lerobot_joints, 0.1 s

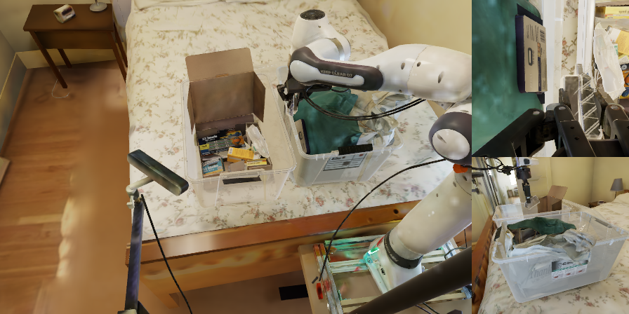R joints 27 3 5 -109 0 112 32, 485 300 284, 0 0 -100, -1 100 0, 25. Camera -293 587 1103, 57 -6 -82, -10 -99 0
{"j1.pos": 26.9, "j2.pos": 2.8, "j3.pos": 4.8, "j4.pos": -109.1, "j5.pos": -0.2, "j6.pos": 111.5, "j7.pos": 32.3, "grip.pos": 29}

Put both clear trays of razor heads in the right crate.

{"j1.pos": 25.3, "j2.pos": 0.1, "j3.pos": 2.9, "j4.pos": -115.6, "j5.pos": 1.4, "j6.pos": 116.2, "j7.pos": 28.1, "grip.pos": 0}
